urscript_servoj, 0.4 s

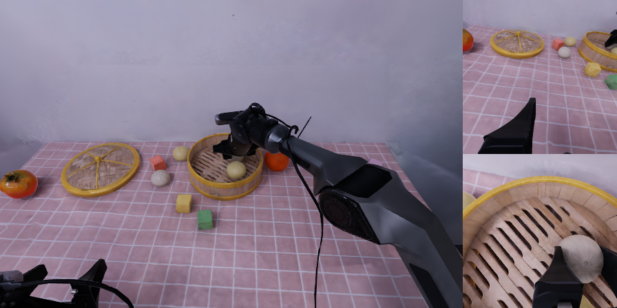R joints 35 147 -132 -15 52 29, 536 5 48, 51 9 -85, 19 -98 1, 41. L joints -1 0 1 -3 28 -6, 169 289 122, 90 -4 -42, 1 -99 12, 100. Camera 13 26 522, 74 -1 -67, -1 -100 0
servoj([0.6086, 2.5601, -2.2992, -0.2662, 0.9076, 0.5104]) # right
rq_move(151) # right
servoj([-0.0219, -0.0034, 0.0140, -0.0438, 0.4849, -0.1134]) # left
rq_move(0) # left

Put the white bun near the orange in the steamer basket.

servoj([0.6043, 2.5589, -2.3005, -0.2737, 0.9024, 0.5168]) # right
rq_move(255) # right
